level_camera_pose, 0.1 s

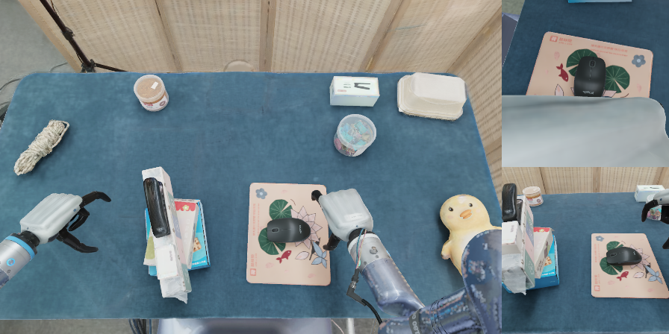R 156 722 144, -49 87 -8, -16 0 99, 98, tips -34 69 137, -41 152 145, -43 71 94, -50 77 71, -59 81 52. L -342 719 139, 54 84 -7, 9 3 100, 99, tips -12 67 141, -5 153 151, 13 75 101, 26 80 83, 41 83 71. Camera 836, 0 93 36, 100 1 0
R539680286451587492484500599098t500500500i500500500m500500500r500500500l500500500 L414680285554584493509503600099t500500500i500500500m500500500r500500500l500500500

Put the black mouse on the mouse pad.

done
